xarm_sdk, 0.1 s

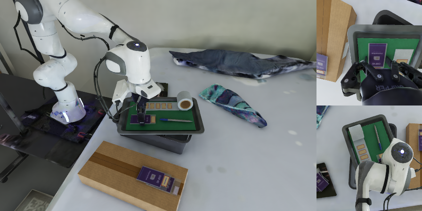R 542 -114 130, 0 0 -100, -33 94 0, 68. Camera 805 -671 714, -25 73 -64, 95 32 0
arm.set_servo_cartesian([542.3, -114.3, 130.0, -179.8, -0.1, -160.8])
arm.set_gripper_position(657)

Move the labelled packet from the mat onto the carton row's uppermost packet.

arm.set_servo_cartesian([543.4, -113.9, 131.2, -179.8, -0.1, -161.3])
arm.set_gripper_position(603)
